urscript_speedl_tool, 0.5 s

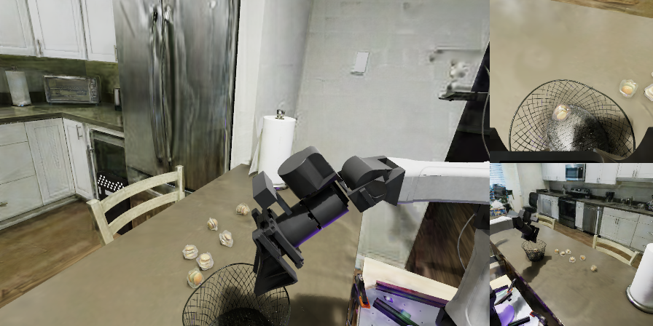R 52 346 349, -73 68 -6, 2 11 99, 51. Camera 499, 2 35 94, 100 -7 0

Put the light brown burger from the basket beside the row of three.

speedl(in_tool([0.017, -0.014, 0.027, 0.30, -0.04, -0.38]), a=5)
rq_move(75)
